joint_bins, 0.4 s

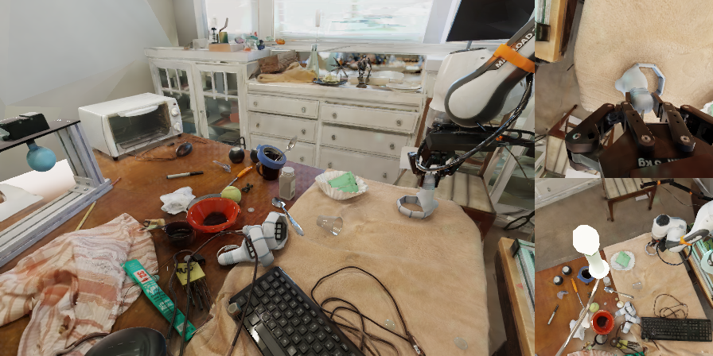R joints -30 -3 -7 -154 -7 151 39, 322 -250 113, -5 -3 -100, 94 34 -5, 35. Camera 380 537 516, 45 -73 -51, -86 -52 -1

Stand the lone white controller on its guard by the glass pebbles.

128 127 128 128 127 128 130 0
